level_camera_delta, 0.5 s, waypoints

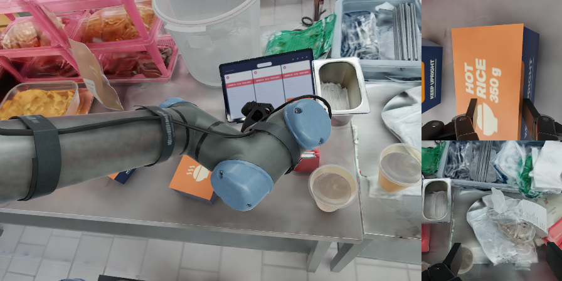R 375 268 275, 9 87 48, 99 -2 -14, 87. L -122 619 320, -60 76 23, 71 65 -28, 50. Camera 689, -18 84 52, 98 21 0

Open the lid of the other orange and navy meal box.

L490490504500500500501
